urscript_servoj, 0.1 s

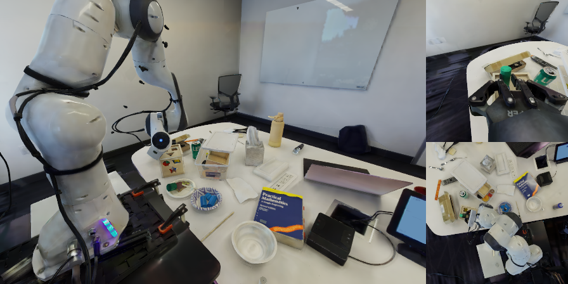R joints 17 33 14 -138 146 131 -2, 417 379 178, 40 79 -47, 89 -46 0, 29. Camera 0 -485 631, 62 65 -44, 72 -70 -2
servoj([0.2951, 0.5844, 0.2507, -2.4000, 2.5542, 2.2926, -0.0394])
rq_move(171)

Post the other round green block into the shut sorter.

servoj([0.2989, 0.6072, 0.2435, -2.3865, 2.5446, 2.2821, -0.0437])
rq_move(255)
